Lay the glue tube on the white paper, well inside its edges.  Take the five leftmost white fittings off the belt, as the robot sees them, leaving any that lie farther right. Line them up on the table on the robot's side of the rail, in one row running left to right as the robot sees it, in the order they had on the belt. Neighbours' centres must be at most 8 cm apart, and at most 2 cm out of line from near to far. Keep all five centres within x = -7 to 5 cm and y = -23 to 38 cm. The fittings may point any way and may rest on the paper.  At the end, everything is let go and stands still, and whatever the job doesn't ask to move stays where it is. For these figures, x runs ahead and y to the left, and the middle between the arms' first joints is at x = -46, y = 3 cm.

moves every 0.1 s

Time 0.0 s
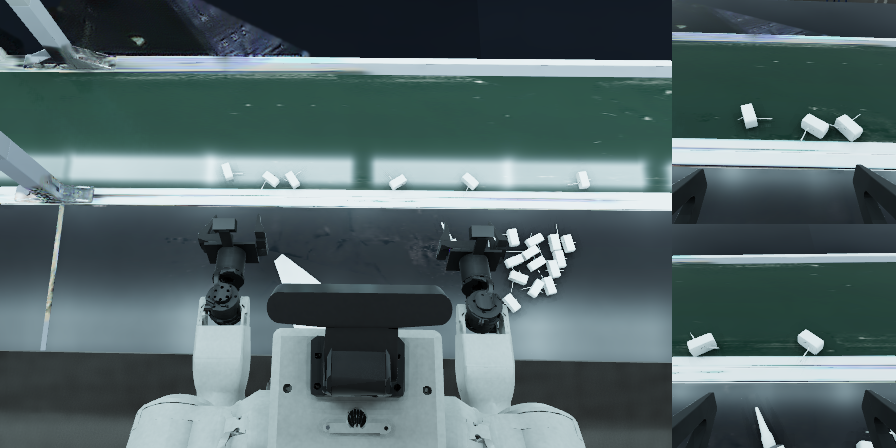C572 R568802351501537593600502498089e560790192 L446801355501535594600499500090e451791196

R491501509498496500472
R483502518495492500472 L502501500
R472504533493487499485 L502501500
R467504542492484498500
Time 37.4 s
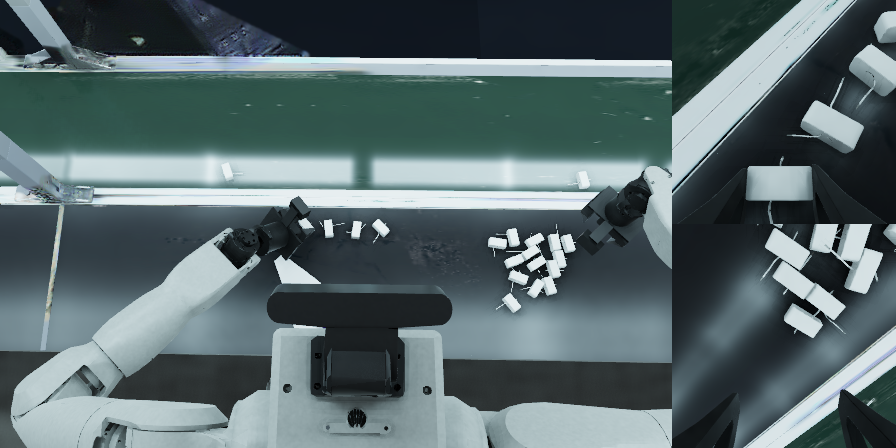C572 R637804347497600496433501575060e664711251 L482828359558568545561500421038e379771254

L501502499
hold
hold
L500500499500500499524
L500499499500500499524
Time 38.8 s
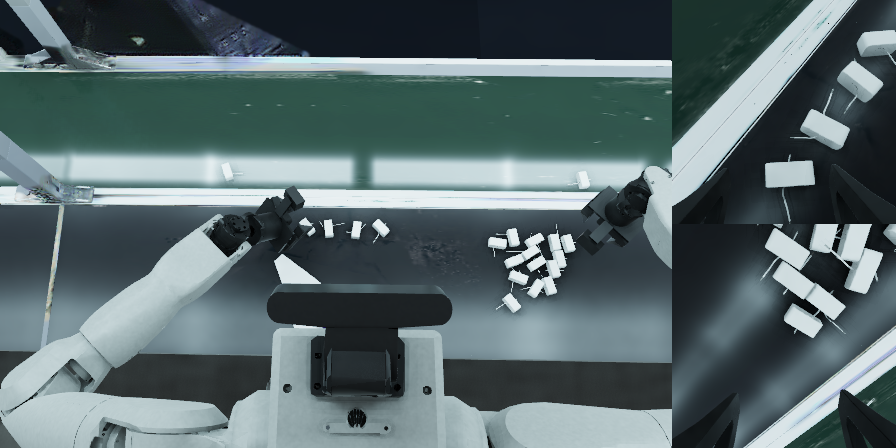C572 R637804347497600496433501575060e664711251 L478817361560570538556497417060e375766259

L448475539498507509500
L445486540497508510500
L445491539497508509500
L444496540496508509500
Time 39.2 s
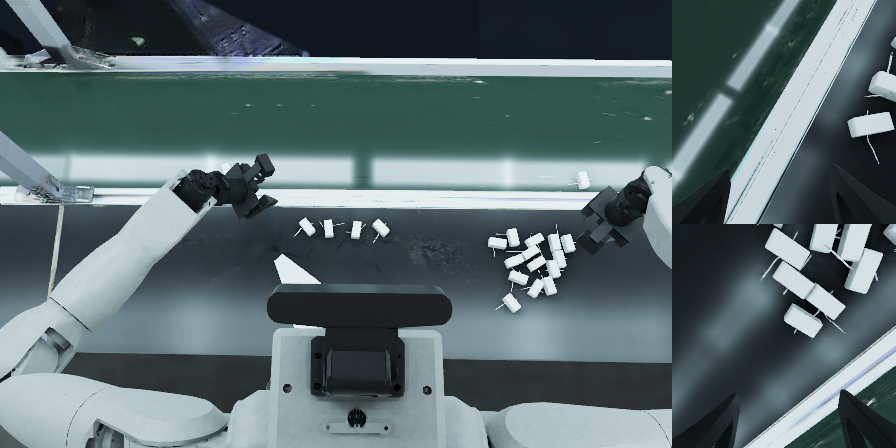C572 R637804347497600496433501575060e664711251 L459813375556578527546498411060e369755270

L443497542497508510500
L444500543498508510500
L445501543498508509500
L456506536499506507500
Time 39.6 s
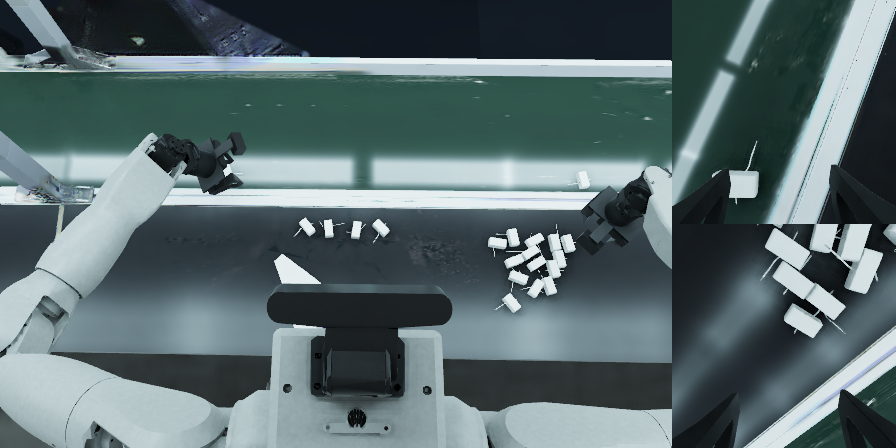C572 R637804347497600496433501575060e664711251 L439815388548586518536499407060e369749280

L468511528500504505500
L489512514
L502515502
L504511498
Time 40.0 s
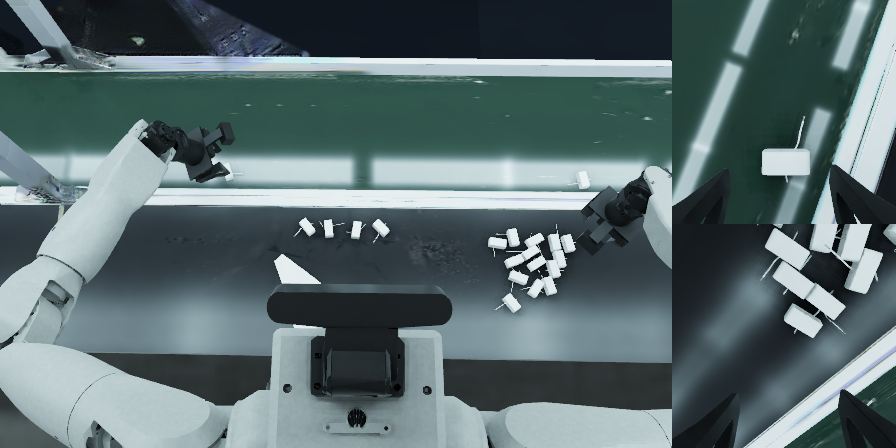C572 R637804347497600496433501575060e664711251 L433818394546587517533501406060e371749285

L503505499
hold
hold
hold
L500509501
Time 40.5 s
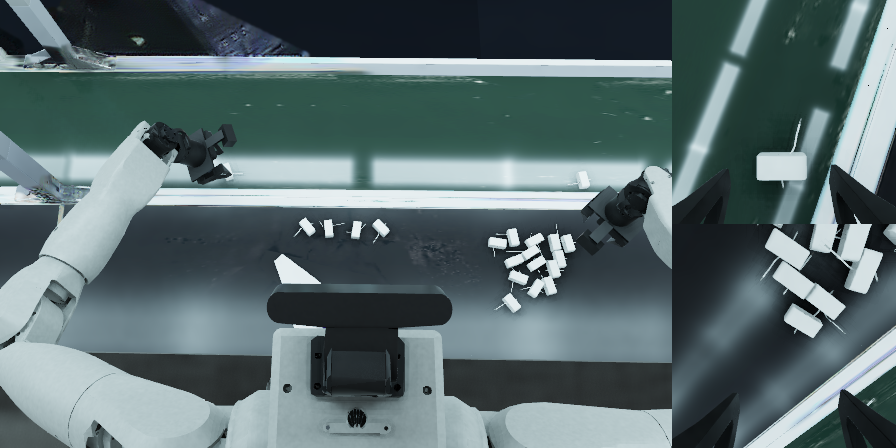C572 R637804347497600496433501575060e664711251 L434820394546587516533500406060e372750285

L501516502500499500500
L502521501
L503523498
L502519498
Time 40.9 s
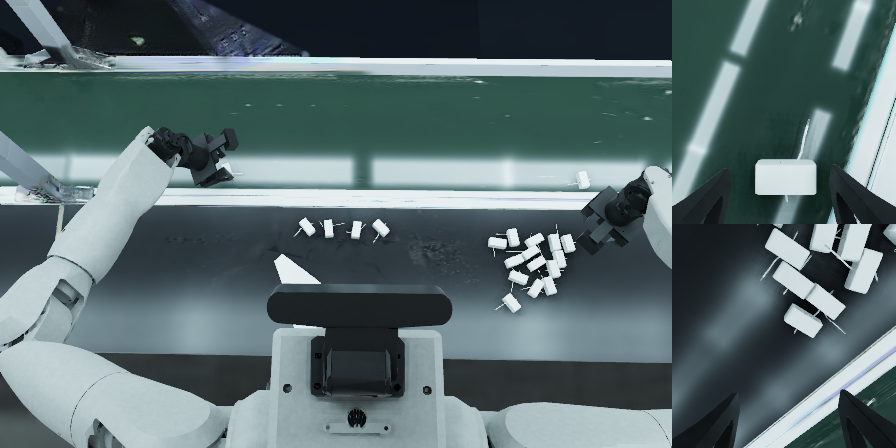C572 R637804347497600496433501575060e664711251 L434827394546587516534500406060e374752286

L501513499
L501505501
hold
hold
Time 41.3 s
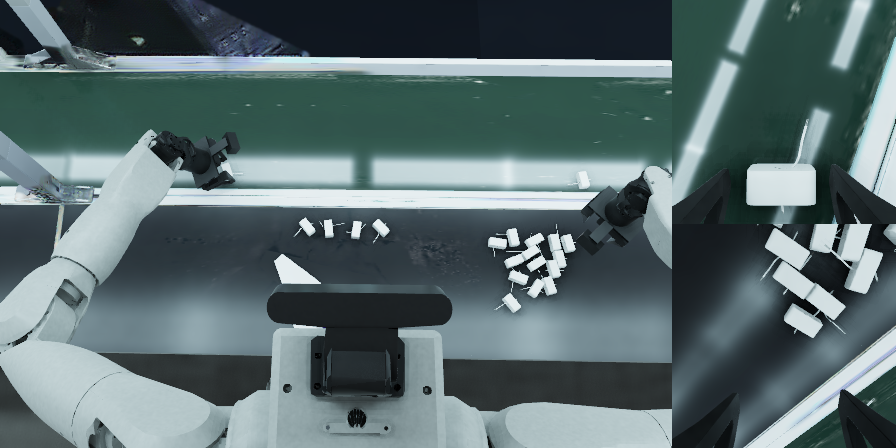C572 R637804347497600496433501575060e664711251 L434830394546587516534500406060e375753286

hold
L500499501500500501460
L500499501500500500460
L500499500500500500460
